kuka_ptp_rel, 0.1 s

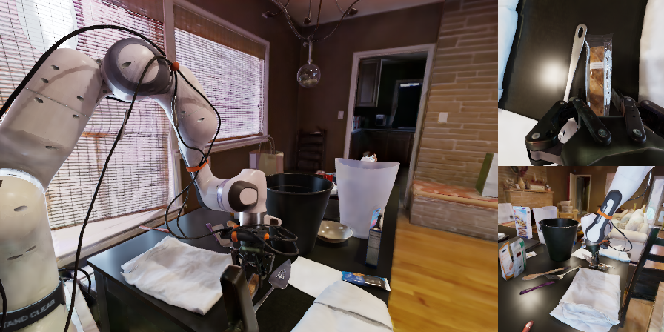R joints -4 30 -9 -125 -17 144 -18, 486 -153 22, -21 -21 -96, -37 92 -12, 54. Camera 12 -601 533, 70 68 -22, 70 -71 1

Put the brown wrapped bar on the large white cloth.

PTP_REL {A1 0.01, A2 0.22, A3 -0.01, A4 0.06, A5 0.00, A6 0.16, A7 0.04}
GRIP(54.2)
